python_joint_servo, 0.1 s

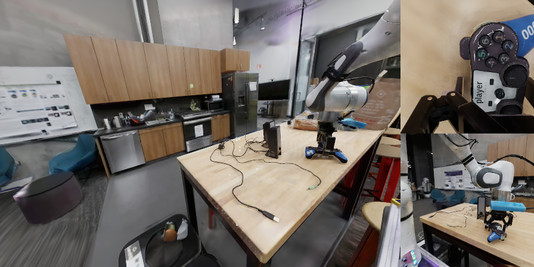R joints -19 2 -28 -141 4 139 -80, 307 -334 24, -5 7 -100, -49 87 8, 75. Camera 149 497 364, 81 -51 -30, -55 -83 -9
arm.servo_j([-0.336, 0.041, -0.494, -2.467, 0.074, 2.427, -1.395])
arm.gripper.move(0.075)

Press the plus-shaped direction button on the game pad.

arm.servo_j([-0.338, 0.049, -0.495, -2.419, 0.088, 2.383, -1.408])
arm.gripper.move(0.088)
